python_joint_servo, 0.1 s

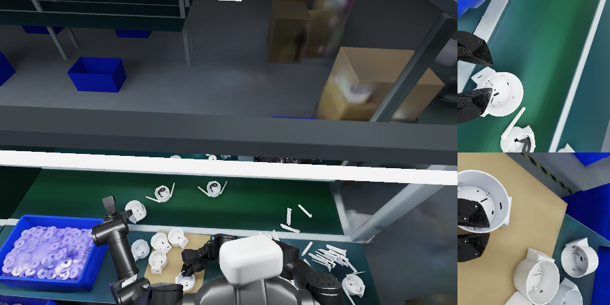R joints -41 -3 82 -90 -13 46 35, 221 264 68, -20 63 -75, 97 26 -4, 6. L joints -18 30 27 -89 11 75 -16, 511 596 155, 62 17 -76, 33 -94 5, 32. Camera -71 73 1383, 63 -4 -77, -3 -100 2
right.servo_j([-0.713, -0.047, 1.430, -1.569, -0.220, 0.801, 0.614])
right.gripper.move(0.006)
left.servo_j([-0.322, 0.532, 0.479, -1.555, 0.192, 1.314, -0.283])
left.gripper.move(0.032)

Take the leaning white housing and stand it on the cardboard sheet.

right.servo_j([-0.708, -0.051, 1.437, -1.567, -0.224, 0.786, 0.615])
right.gripper.move(0.000)
left.servo_j([-0.323, 0.532, 0.479, -1.554, 0.188, 1.314, -0.277])
